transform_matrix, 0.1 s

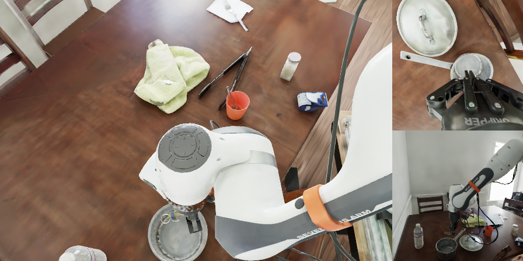R 566 107 166, -1 3 -100, -33 94 3, 8. Camera 539 233 825, 4 -46 -89, -100 -8 0
matrix: -0.943 -0.333 -0.005 0.566 -0.333 0.943 0.031 0.107 -0.006 0.031 -0.999 0.166; gripper: 0.008

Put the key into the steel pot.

matrix: -0.951 -0.309 -0.006 0.571 -0.308 0.951 -0.004 0.117 0.007 -0.002 -1.000 0.166; gripper: 0.000
